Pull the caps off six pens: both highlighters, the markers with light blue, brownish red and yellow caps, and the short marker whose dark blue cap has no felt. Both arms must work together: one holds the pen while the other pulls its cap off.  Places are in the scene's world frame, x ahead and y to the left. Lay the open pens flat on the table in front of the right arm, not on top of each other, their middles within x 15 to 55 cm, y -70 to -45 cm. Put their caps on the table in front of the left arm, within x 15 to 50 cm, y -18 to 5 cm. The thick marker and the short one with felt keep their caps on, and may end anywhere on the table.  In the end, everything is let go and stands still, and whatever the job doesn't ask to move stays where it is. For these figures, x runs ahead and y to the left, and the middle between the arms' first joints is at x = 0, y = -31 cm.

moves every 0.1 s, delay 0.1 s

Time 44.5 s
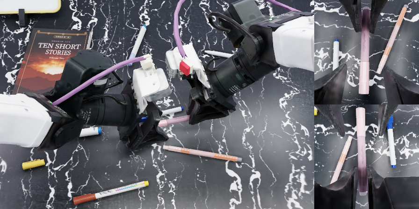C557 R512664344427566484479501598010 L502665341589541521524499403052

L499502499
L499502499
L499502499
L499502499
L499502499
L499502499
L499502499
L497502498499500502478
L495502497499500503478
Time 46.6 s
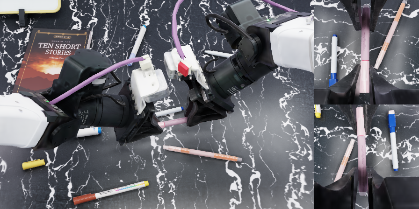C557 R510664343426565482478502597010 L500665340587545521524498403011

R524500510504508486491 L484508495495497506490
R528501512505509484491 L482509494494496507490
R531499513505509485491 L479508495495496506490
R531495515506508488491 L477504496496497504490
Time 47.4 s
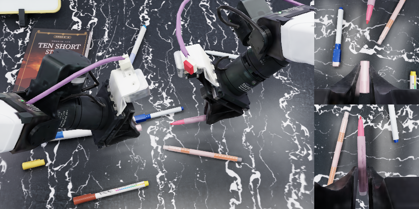C557 R521665346436576489488505599010 L487665338581552527534496406011

R521499500504507502491 L454504494500497498490
R519499498504507503491 L455507492499498498490
R517496500505507504491 L456507491498498498490
R515494500506507505491 L457506490499499498490
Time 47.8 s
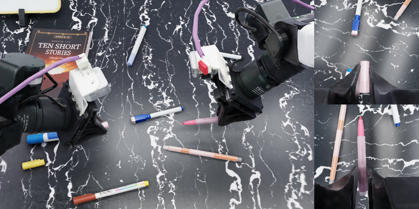C557 R527666345436576493495505600010 L472664339578551536543498410011

R513494499505507505491 L458506489499499497490
R512495497505507506491 L458507488498500497490
R512495497504507506491 L458507487498500497490
R512495497504507506491 L461508486498501496490
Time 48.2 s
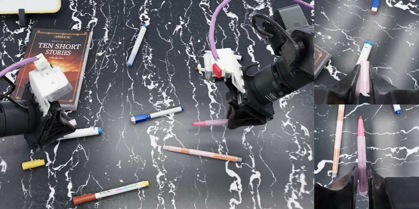C557 R531666343434575498501504600010 L457663340575549544550501414011

R512495497504508506491 L462508484498501496490
R512495497504508506491 L463508483498501495490
R511496496504508506491 L465507484498502495490
R511497497504507506491 L465503486499502494490
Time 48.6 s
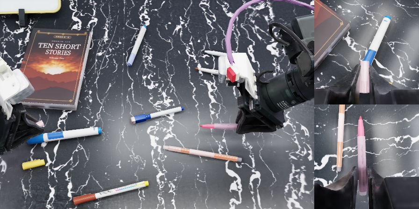C557 R535667341431573503508503600010 L442664339571549550557501418011

R511499497504507506491 L466499489500502493490
R510501497503507506491 L466495492502501493490
R507505499504508506491 L469502492503500492490
R503509501504508506491 L472510492504500492490
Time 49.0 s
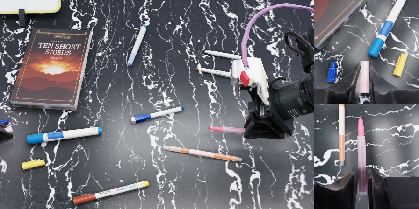C557 R539668339429570508515504599010 L427666338568550554562500421011

R501508503504507506491 L482512494504500492490
R500510506505505505491 L494512496504502493490
R500512509505504504491 L502510500506503494490
R500515508505503503491 L506511501505502493490
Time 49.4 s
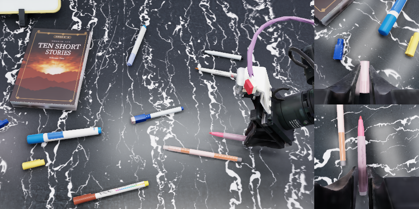C557 R539672337428568512520504598010 L419672336568549555563499422011

R500517507503502502491 L506514501504501493490
R500517506503502502491 L507515500503500493490
R500516506503502502491 L506514500503500493490
R500513505503502502517 L506510500503499493516
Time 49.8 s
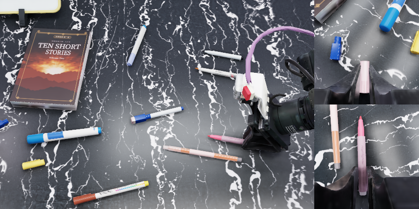C557 R539677338428568513520503598010 L419676336569547554561501421011

R501512503503501501517 L505511498501499494516
R503488500501501500515 L505487495499499495514
R505464499 L506464491496499495500
R506465498 L506465491496499495500
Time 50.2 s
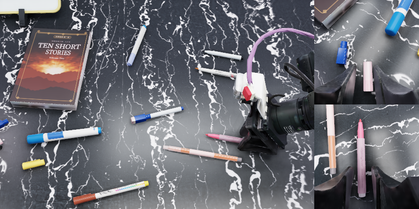C557 R538676339425565514520502598025 L419675338570543557561503421026

R505469503502502498500 L504471494497499495500
R506488500 L507491492495499493500
R506500496498502498500 L508502490492499492500
R506500500 L506502493494499493500
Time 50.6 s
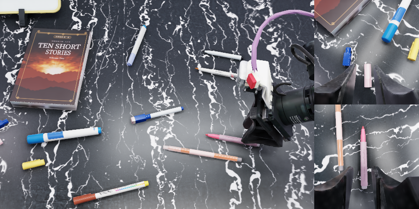C557 R538668339425565514520502598025 L419667338569544557561506421026

R505499503 L505501495495499494500
R505499504502502498500 L504501496497500494500
R504499504 L503499498498499496500
R502498503 L502498500500500497500
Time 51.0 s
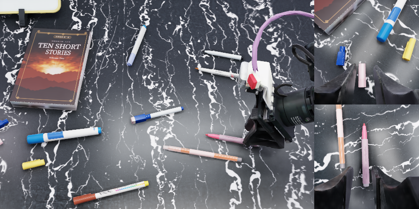C557 R539669339426566514521503598025 L420668336571544555562500421026

R501498503 L500496502
R500498502 L500496502
R500499502 L500496503
L500497503
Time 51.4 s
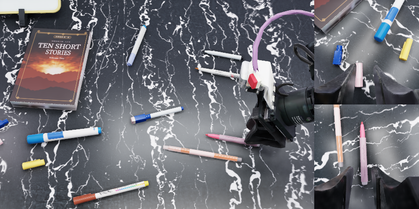C557 R539668339427567515522502598025 L421668336571543555562498422026

L500497503
L499498502
L499499502
hold
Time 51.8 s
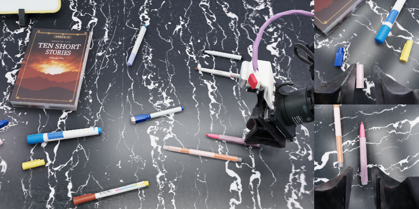C557 R539668339427567515522502598025 L421667336572542556562499421026

hold
hold
R495496498 L515496499499504500505
R490491496 L529490499499509500505
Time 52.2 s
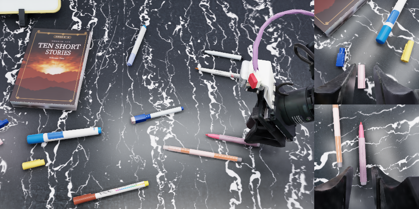C557 R539668339427566516522501598025 L421667336572542556562499421026

R487488495500499500500 L538486499499512500500
R483490493 L544489499499514500505
R482493493499498500500 L544496500498512500505
R481496493 L544501501498512500500
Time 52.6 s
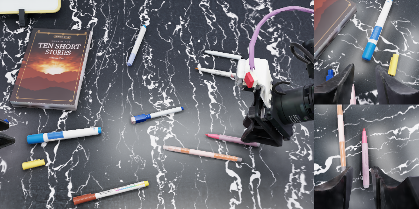C557 R537665338427566516521500598025 L432663336579542545549501413033

R481498493498500500506 L545504501498511500505
R480499492498500500506 L544506501497511501500
R481501492 L543506502498510502500
R481504490 L542506503498512503505
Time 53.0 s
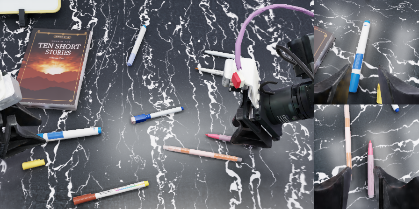C557 R532664337426566515519499598031 L445662336586540532535499406039

R482507489498501499500 L541508504498513503500
R482507489498500499500 L541509506499515504508
R482506490 L540504510502516504505
R488505493 L528500512504510503500
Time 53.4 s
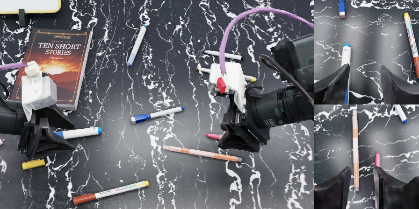C557 R525663335426566513517499598031 L461663334591540511514494401046

R489506493498501499505 L525500511504509503500
R491506493498501499505 L522502508504508503500
R490506493 L524502507503510503500
R491506493 L521503505503509503500
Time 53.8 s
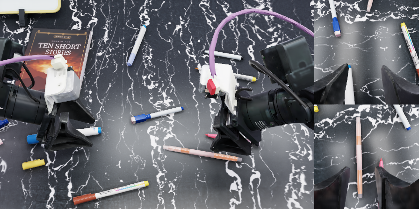C557 R522663334426566513517500598035 L469663336592540500502495400048

R495511494 L511503504503505503500
R497515495 L504503502503502503500
R499518495 L501503500502500503500
R499518495 L501503501502500503500
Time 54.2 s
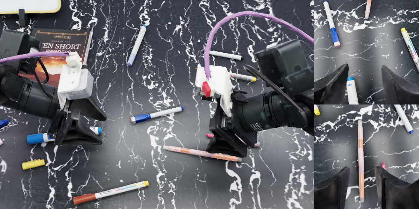C557 R520664333426566514518500598035 L473663337591540495496496400048

R498519496 L501503501502500503500
R498520495 L501502501502500503500
R498520495 L501502501502500503500
R499516495 L500502502502499502500
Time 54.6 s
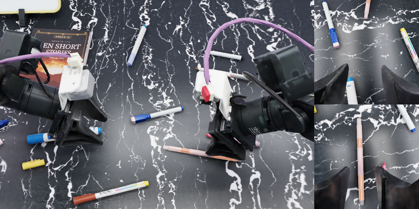C557 R520667333426566514518499598035 L473663337591541494495497400048

R499512495 L499501502
R499510495 L499500502
R499510495
R499511494
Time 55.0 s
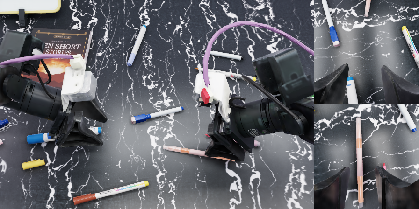C557 R520668334426565515518499598036 L473664337590543495496497400048

R500511494
R500510494
R500505496
R499501499 L500501498
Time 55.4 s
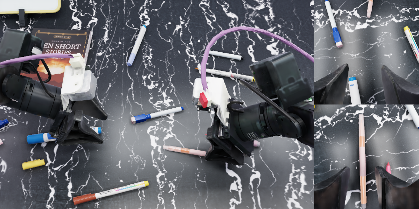C557 R520671332427567513518501598036 L473663338590542496496500400048

L499502497
L499502497
L499502497
hold
